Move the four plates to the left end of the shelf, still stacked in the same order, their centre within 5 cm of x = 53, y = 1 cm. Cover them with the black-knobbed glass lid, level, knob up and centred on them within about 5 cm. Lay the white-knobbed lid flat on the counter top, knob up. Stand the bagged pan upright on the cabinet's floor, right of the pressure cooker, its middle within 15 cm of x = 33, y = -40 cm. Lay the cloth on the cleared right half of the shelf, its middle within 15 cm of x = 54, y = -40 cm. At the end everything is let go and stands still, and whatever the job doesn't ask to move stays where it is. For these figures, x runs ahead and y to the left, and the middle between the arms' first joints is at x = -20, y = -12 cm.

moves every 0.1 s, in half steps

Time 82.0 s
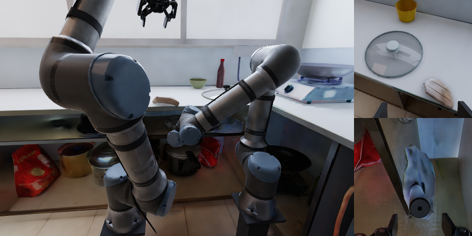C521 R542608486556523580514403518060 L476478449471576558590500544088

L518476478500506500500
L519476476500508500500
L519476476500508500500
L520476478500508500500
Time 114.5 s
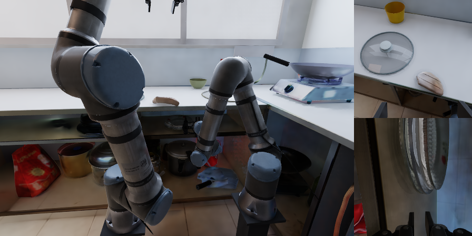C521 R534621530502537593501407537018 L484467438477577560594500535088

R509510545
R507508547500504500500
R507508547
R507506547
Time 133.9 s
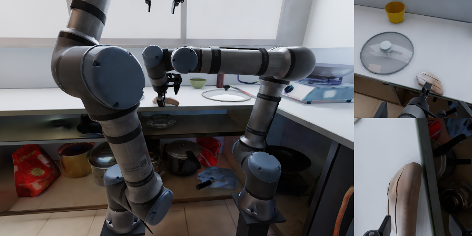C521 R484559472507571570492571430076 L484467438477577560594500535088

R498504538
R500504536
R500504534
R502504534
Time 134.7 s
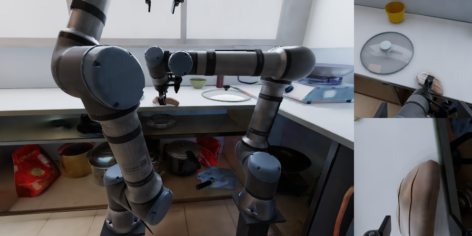C521 R484559480507571570492571430076 L484467438477577560594500535088

R501504526
R501504524
R501504522
R500502520
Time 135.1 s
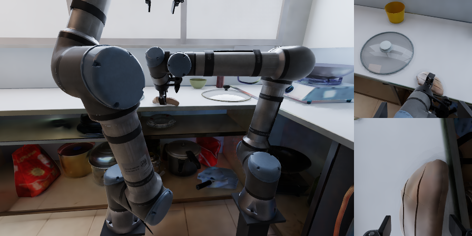C521 R485560483507571570492571430076 L484467438477577560594500535088

R500502516
R500502514
R500502514
R499502512
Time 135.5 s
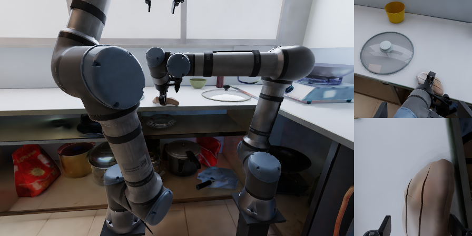C521 R485560485507571570492571430076 L484467438477577560594500535088

R499502512
R501502510
R501502510
R501502510
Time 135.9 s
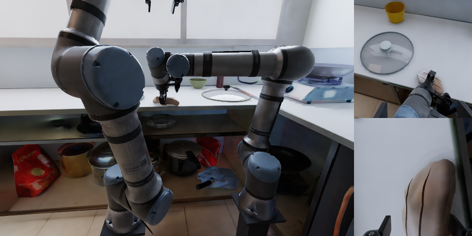C521 R485560486507571570492571430076 L484467438477577560594500535088

R501502510
R499502508
R499502508
R499502508
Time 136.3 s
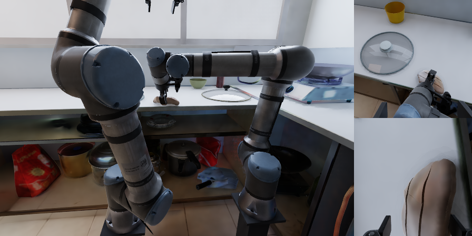C521 R485560487507571570492571430076 L484467438477577560594500535088

R499502508
R499502508
R499502508
R501502506500500500460
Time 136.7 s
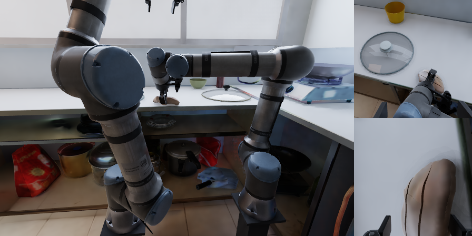C521 R485560488507571570492571430076 L484467438477577560594500535088

R500502504500500500460
R500502502500500500460
hold
R498502500500500500460
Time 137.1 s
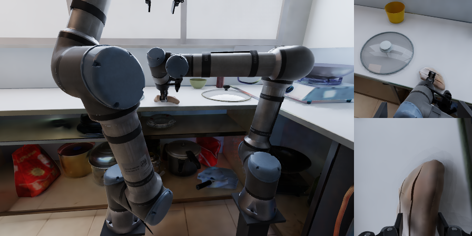C521 R485560489507571570492571430041 L484467438477577560594500535088

R498502500500500500460
R498502500500500500464
R500502500500500500464
R500500500500500500470
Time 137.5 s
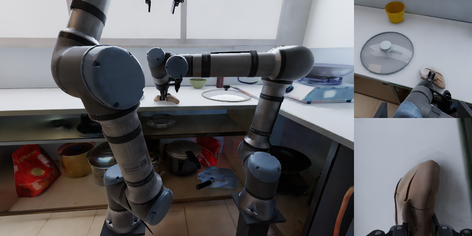C521 R485560489507571570492571430030 L484467438477577560594500535088

R500500500500500500471
R500500500500500500471
hold
hold
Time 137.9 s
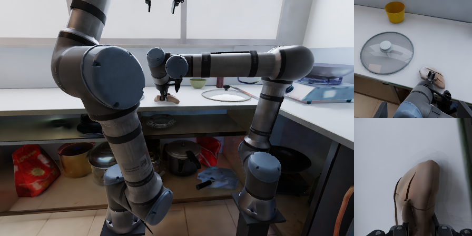C521 R485560489507571570492571430029 L484467438477577560594500535088

hold
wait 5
R499482494
R498464486
R499446478
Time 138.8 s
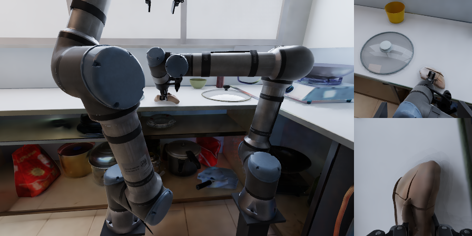C521 R485559488508571570492571430029 L484467438477577560594500535088

R497436472
R499446476
R500462484
R499476490
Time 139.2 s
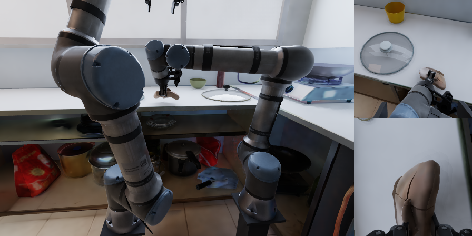C521 R485553486508571570492571430029 L484467438477577560594500535088

R499486494
R500492496
R500494498
hold
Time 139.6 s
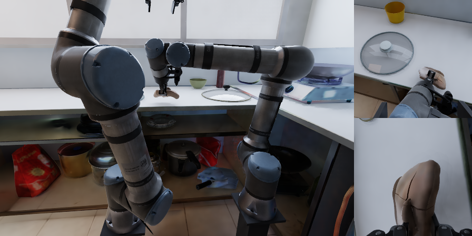C521 R485552485508571570492571430029 L484467438477577560594500535088

hold
hold
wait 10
R507502491
R514500480502500500490
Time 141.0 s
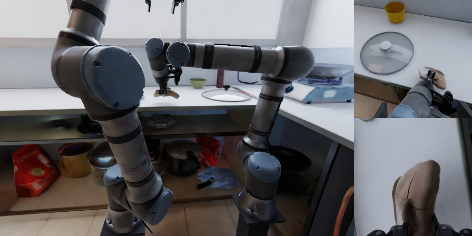C521 R485551485507571570492571430029 L484467438477577560594500535088

R521500469
R524498463504500500490
R526498461506502499490
R527498459506502499490
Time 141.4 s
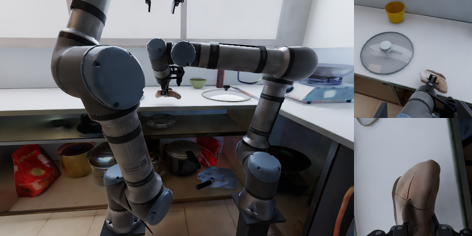C521 R487551481508570571491572431029 L484467438477577560594500535088

R527498459506502499490
R526498461
R526498461506502499490
R528498461
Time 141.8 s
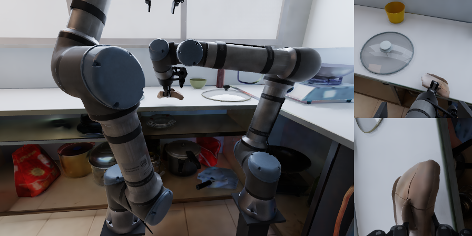C521 R491551476509568573491573433029 L484467438477577560594500535088

R528498461
R528498461506502499490
R527500459
R527500459506502499490
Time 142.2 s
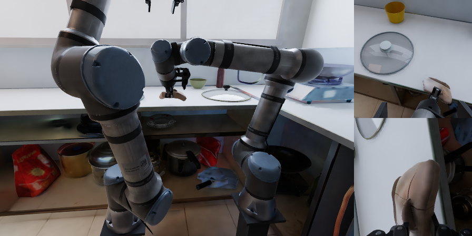C521 R494551471509567574491575434029 L484467438477577560594500535088

R529500458
R528498461506502499490
R528500463
R528502463506502499490
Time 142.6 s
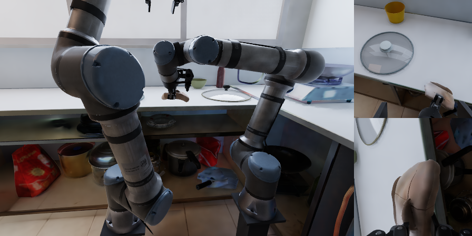C521 R497551467510565575490576436029 L484467438477577560594500535088

R528504463506502499490
R530504462506502499490
R530506462506502499490
R532506460506502499490
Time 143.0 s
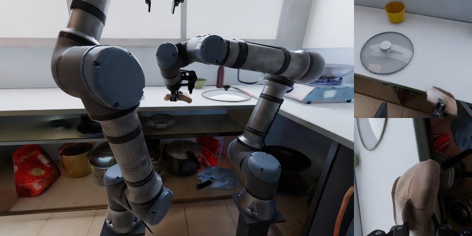C521 R501552462511563577490578438029 L484467438477577560594500535088

R530506462
R530510466506502499490
R531514468506502499490
R533518470506502499490
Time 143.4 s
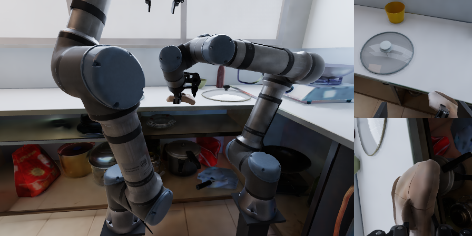C521 R504553458512561578490579440027 L484467438477577560594500535088

R533520470506502499490
R535522472508502499474
R533522474506502499475
R532524478508502497475
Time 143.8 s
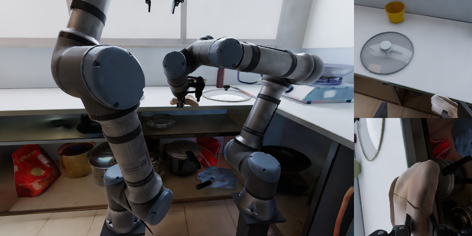C521 R508556455512559580489581442025 L484467438477577560594500535088

R530528482506502497475
R530532484506502497490
R531534486506502499490
R531536488508502499490
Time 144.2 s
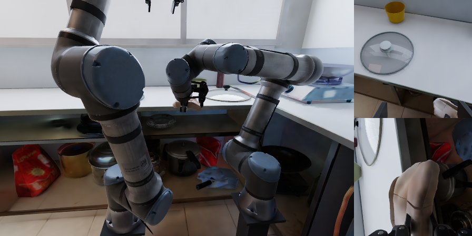C521 R512559453514557581490582444025 L484467438477577560594500535088

R531536490508502499490
R530538495508502499490
R528540497506502499490
R526542501506502499490
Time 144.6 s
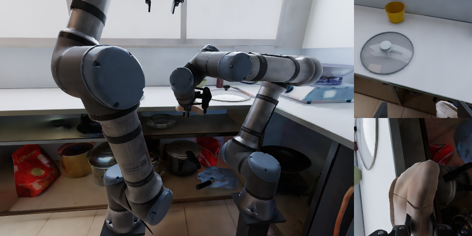C521 R515564452515554583489584447025 L484467438477577560594500535088

R525542503506502499490
R525542503506502499490
R523544503506504499490
R523544503506504499490
